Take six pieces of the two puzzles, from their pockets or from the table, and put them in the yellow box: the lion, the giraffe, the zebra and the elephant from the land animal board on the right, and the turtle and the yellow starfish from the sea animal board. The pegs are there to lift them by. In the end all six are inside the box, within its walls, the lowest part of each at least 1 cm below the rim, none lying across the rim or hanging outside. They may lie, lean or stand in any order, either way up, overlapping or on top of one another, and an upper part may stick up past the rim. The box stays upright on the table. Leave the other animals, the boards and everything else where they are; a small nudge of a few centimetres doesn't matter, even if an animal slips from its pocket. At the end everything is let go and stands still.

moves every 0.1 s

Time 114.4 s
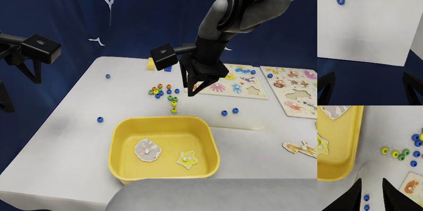C546 R519565330480598509476486596028e585486263 L429557312500600497500497400090e421502222

R573488584507507511500e536526504
R601501575505508506500e535528501
R625518558503509500500e534529498
R641531535499510495500e531529494
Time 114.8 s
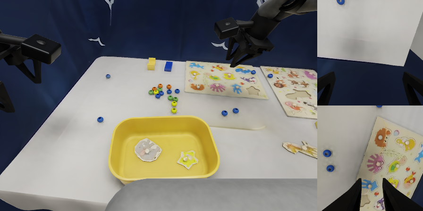C546 R552564355475595518482477596028e596495264 L429557312500600497500497400090e421502222

R648542509495510491500e528527491
R645546484491509489500e523523489
R631545465488508488500e519519488
R610538456488507489500e514515489
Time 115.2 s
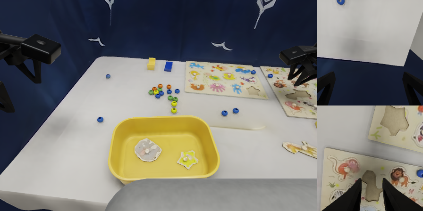C546 R612582350493599508489492599028e606504260 L429557312500600497500497400090e421502222

R581527459490506492500e510510491
R550517471493504495500e506506494
R522507487497502498500e503503497
R505501498
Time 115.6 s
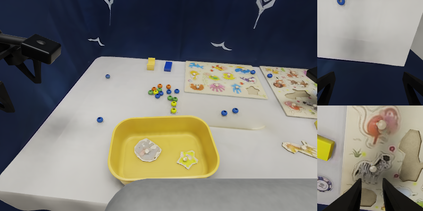C546 R629588340500600500493500600028e608507258 L429557312500600497500497400090e421502222

R503499500
R503500499
R503500499
R503500499
R502500500
R502500500
hold
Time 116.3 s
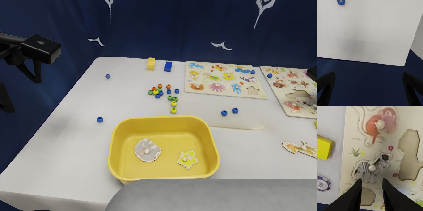C546 R629588340500600500493500600028e608507258 L429557312500600497500497400090e421502222

hold
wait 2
R500507500
R500513500
R500516500
